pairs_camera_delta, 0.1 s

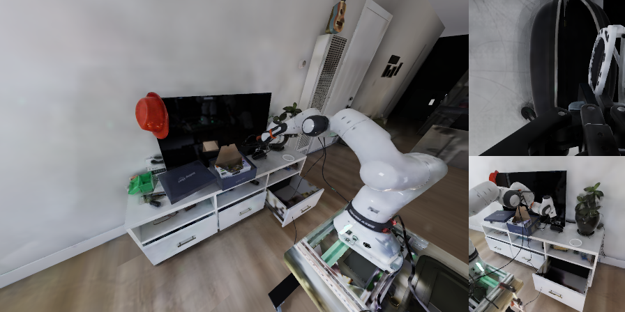R 263 -65 1302, -22 58 78, -38 -79 48, 6. Camera 1242, 2 -84 -54

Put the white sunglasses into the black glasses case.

position x=+0 y=+1 z=-2 rotation rx=-0.1 ry=-0.1 rz=+0.0 grip=-6
